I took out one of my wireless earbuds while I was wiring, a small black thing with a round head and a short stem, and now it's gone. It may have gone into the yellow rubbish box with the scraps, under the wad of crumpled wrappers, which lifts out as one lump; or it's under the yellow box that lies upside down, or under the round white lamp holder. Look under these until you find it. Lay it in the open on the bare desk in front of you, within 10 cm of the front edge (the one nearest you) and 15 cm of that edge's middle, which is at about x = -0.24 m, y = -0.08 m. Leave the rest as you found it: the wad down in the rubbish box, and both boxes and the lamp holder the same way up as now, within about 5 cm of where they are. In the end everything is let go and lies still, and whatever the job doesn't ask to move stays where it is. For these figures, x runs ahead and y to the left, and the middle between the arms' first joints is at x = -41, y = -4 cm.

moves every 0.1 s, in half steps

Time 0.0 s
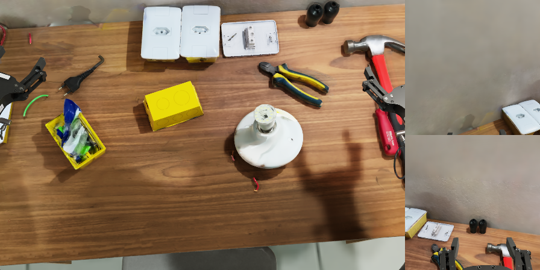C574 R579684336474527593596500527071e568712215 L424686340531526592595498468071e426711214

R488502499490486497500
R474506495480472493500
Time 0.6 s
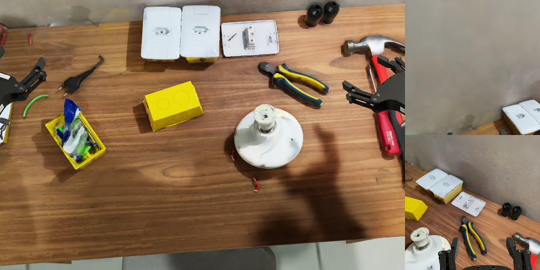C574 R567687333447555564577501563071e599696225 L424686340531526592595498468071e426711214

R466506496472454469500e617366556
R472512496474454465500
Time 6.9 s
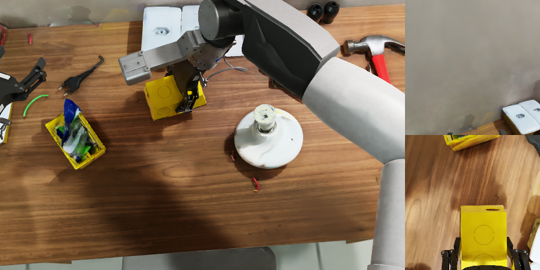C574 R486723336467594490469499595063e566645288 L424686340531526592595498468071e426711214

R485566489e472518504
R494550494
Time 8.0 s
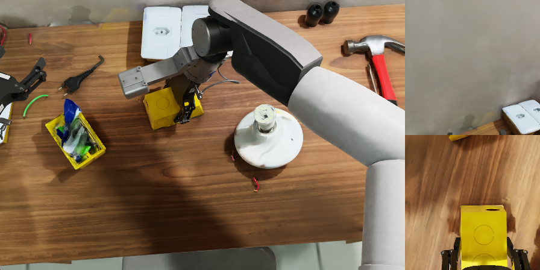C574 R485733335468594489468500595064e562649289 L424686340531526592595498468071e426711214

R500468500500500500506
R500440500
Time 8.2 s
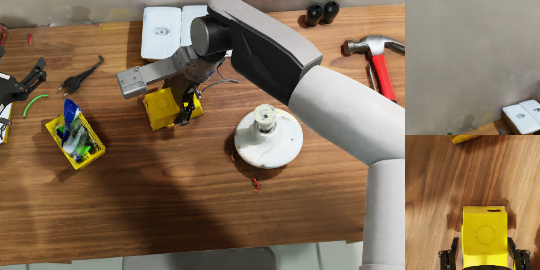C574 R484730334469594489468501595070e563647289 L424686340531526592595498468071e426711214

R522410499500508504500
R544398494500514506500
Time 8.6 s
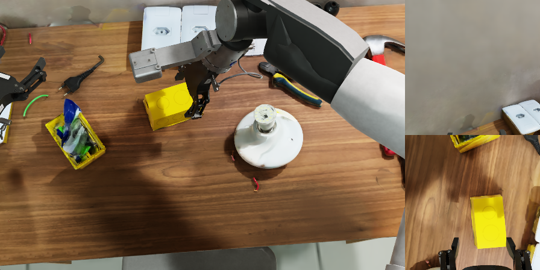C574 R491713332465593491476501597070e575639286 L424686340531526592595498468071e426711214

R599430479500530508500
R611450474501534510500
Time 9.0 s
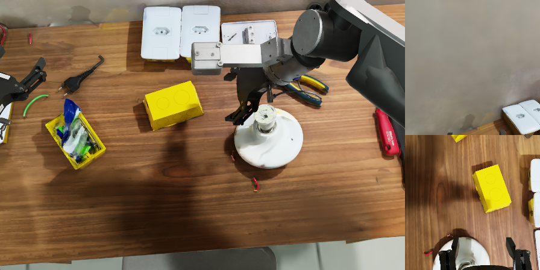C574 R515702326457590501502500600070e602637270 L424686340531526592595498468071e426711214

R622500467501538510500
R618500466501536510500
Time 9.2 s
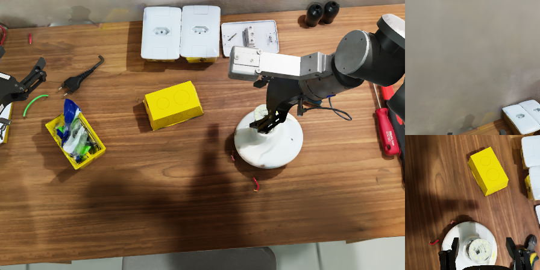C574 R527702323454588508515499599070e612639259 L424686340531526592595498468071e426711214

R595500473500530508500
R573500480500522506500
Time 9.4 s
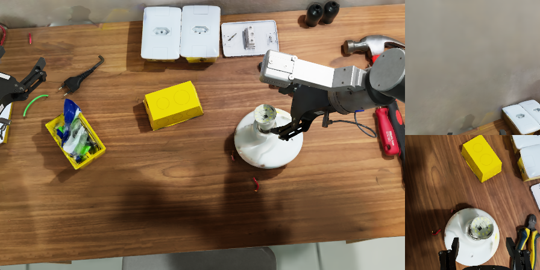C574 R536702320453587512525500597070e617640250 L424686340531526592595498468071e426711214

R535500488500512504500
R514500497
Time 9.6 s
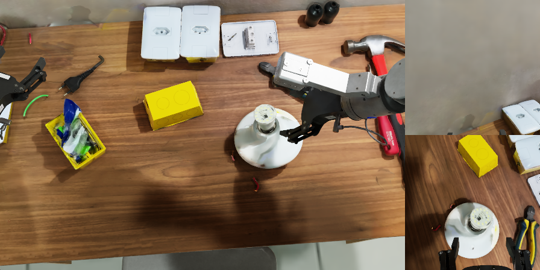C574 R539702320452587514528500596070e619640246 L424686340531526592595498468071e426711214

hold
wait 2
R478512507
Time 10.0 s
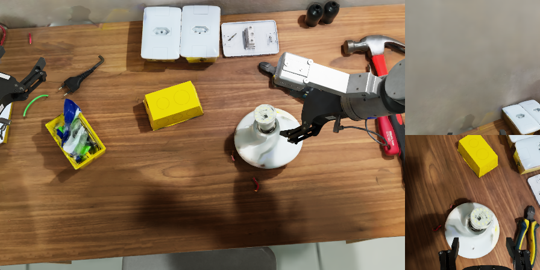C574 R539703320452587515528500596070e619641247 L424686340531526592595498468071e426711214

R453524515
R447536513
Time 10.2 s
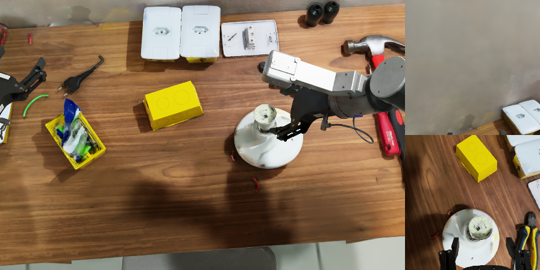C574 R534705322452586515529499596070e617642250 L424686340531526592595498468071e426711214

R456544510
R474542505
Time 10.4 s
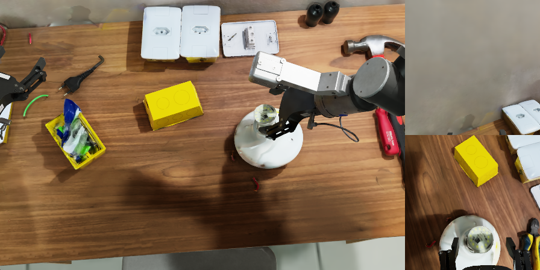C574 R530709323452587515529499596070e615643253 L424686340531526592595498468071e426711214

R488538499
R496528498
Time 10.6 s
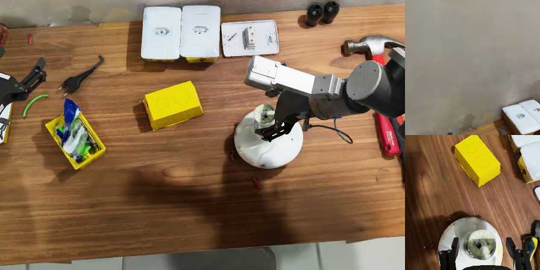C574 R529712323452586515528500596070e615644254 L424686340531526592595498468071e426711214

R498524498
R498512500
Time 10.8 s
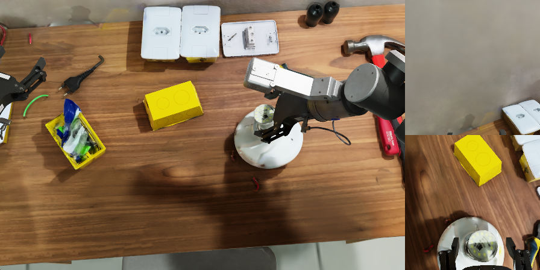C574 R529714323452587514528500596070e615645255 L424686340531526592595498468071e426711214

R500506500
hold
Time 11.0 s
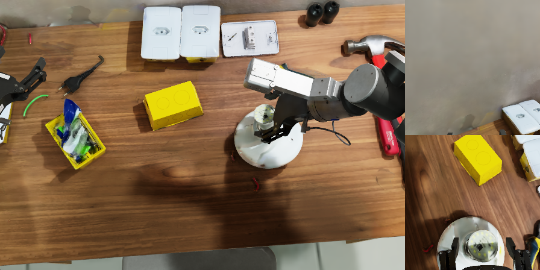C574 R529715323452587514528500596070e615645255 L424686340531526592595498468071e426711214

hold
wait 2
R498500500500498500460
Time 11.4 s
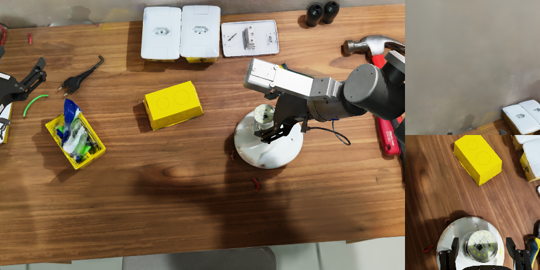C574 R529715323452587514528500596063e615645255 L424686340531526592595498468071e426711214

R500500500500498500460
R500500500500500500460
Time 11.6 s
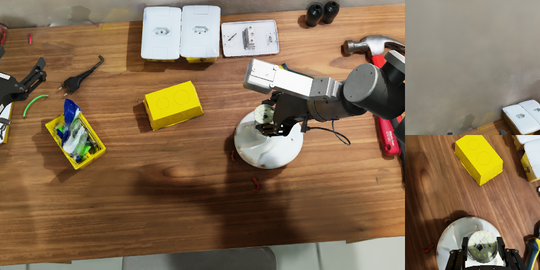C574 R529715323452587514528500596042e615645255 L424686340531526592595498468071e426711214

R500500500500500500460
R500500500500500500460
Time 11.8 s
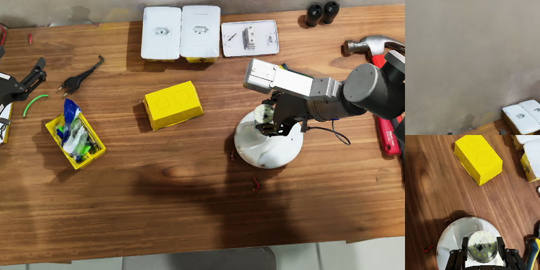C574 R529715323452587514528500596042e615645255 L424686340531526592595498468071e426711214

R500500500500500500460
R500470500
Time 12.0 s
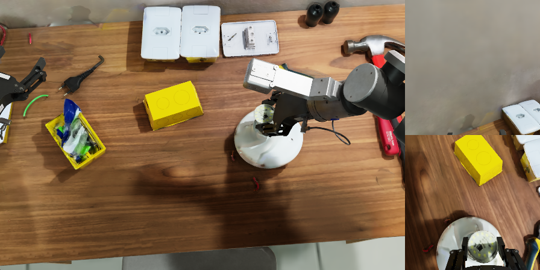C574 R529715323452587513528501596042e615644255 L424686340531526592595498468071e426711214

R500440500
R524422495
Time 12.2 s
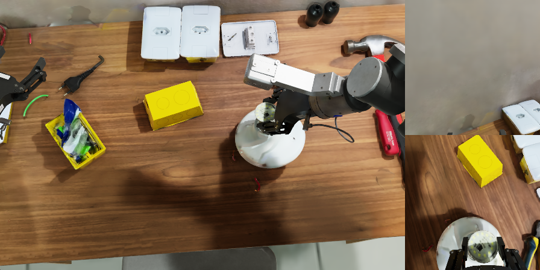C574 R530708322452587512527501596042e615642254 L424686340531526592595498468071e426711214

R549422485
R583448473
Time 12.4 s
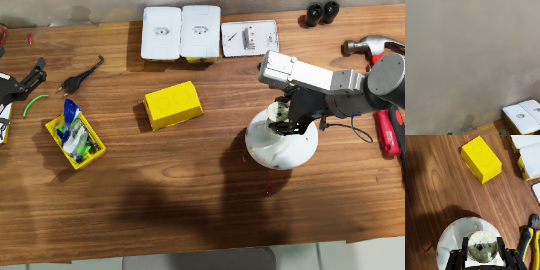C574 R534703320452587512527501596042e617641250 L424686340531526592595498468071e426711214

R600470464
R606484458
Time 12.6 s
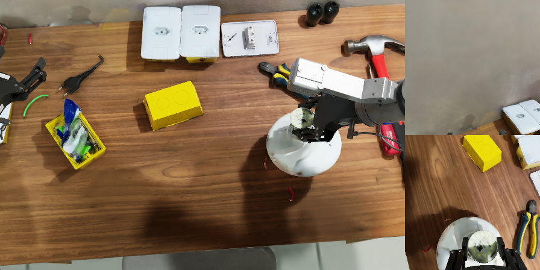C574 R546700315452587513527501596042e622640239 L424686340531526592595498468071e426711214

R602486460
R580488470
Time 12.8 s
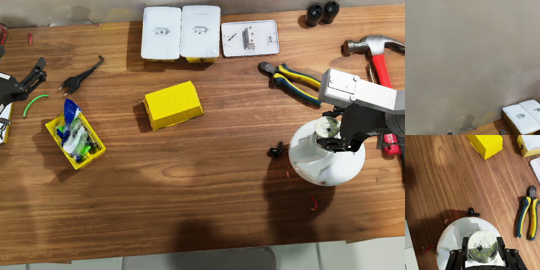C574 R553699312452587513527500596042e624640232 L424686340531526592595498468071e426711214

R561490479
R529494488
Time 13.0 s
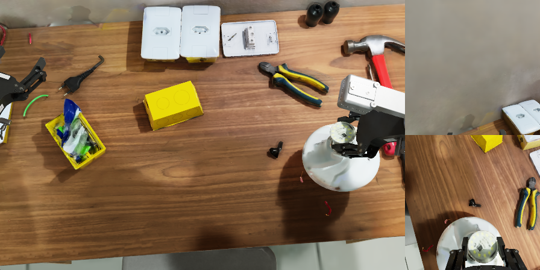C574 R560698309452587513527500596042e625641227 L424686340531526592595498468071e426711214

R512496497
R502498500
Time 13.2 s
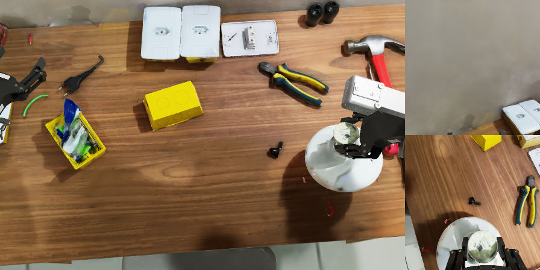C574 R561698309452587514528500596042e625641225 L424686340531526592595498468071e426711214

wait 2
R522498493 L532510494494514502500
R543498484 L563522487486530505500
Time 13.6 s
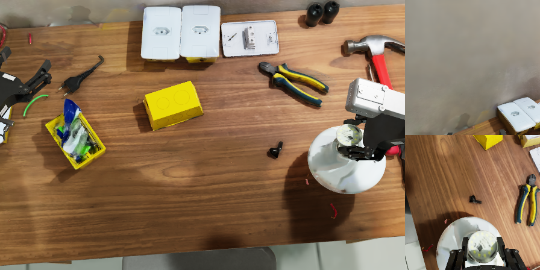C574 R564698307452587513527500596042e625641224 L428687339537528588592497462071e424710214

R549498481 L591532481480542509500
R543500484 L605536480479550513500
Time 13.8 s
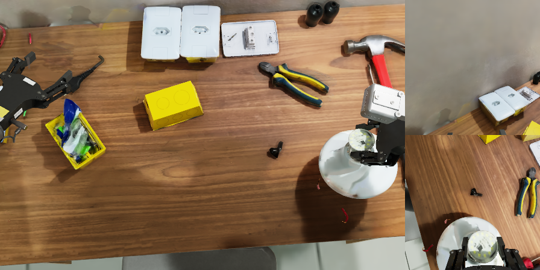C574 R568698305452587513527500596042e625641220 L438691337550536579585497447071e417708216

R524500493 L613538478481554515500
R508498500 L609540478481552517500
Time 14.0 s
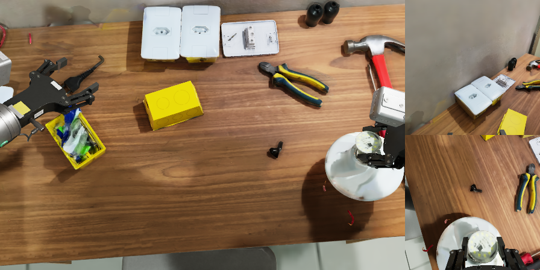C574 R570698305452587514528500596042e625642219 L450695334562544565573497432071e409705220

L611540478483552519500
L611536478485552521500
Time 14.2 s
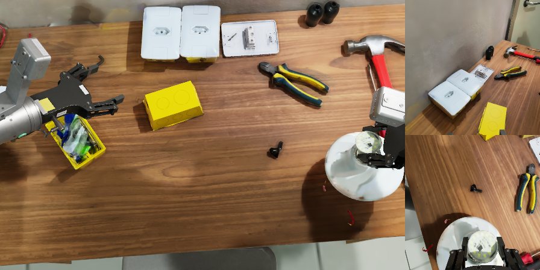C574 R570698305452587514528500596042e625642219 L459698332568550553563496422071e405702225

L609536480487554523500e447442597
L609536480489554525500e460436608
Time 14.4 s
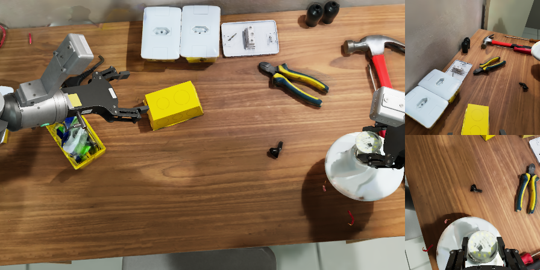C574 R570698305452587514528500596042e625642219 L471701330573557536547496412071e400697234

L605540480494552528500
L609536480495554526500
